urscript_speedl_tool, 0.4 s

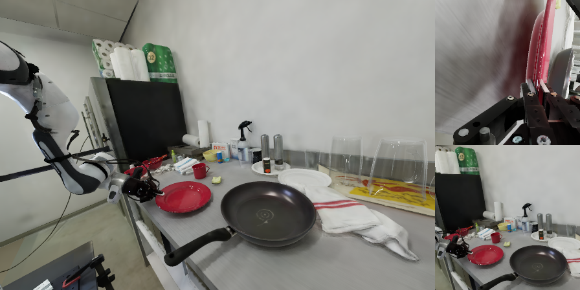R -321 342 601, 88 47 4, 47 -88 3, 4. Camera 393, -3 22 98, 99 13 0

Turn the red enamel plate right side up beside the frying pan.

speedl(in_tool([0.000, -0.001, 0.000, 0.00, 0.00, 0.00]), a=5)
rq_move(123)
